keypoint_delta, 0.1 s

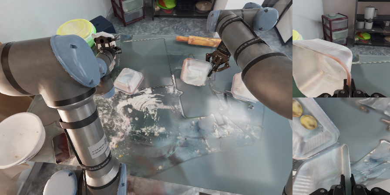R 277 628 494, -46 76 -47, 63 -9 -77, 10. L -234 609 705, 1 42 91, 100 -1 -1, 6. Camera 781, -6 86 50, 100 6 0

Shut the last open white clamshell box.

R513518531495471462482469478 L485518474502460514514464514
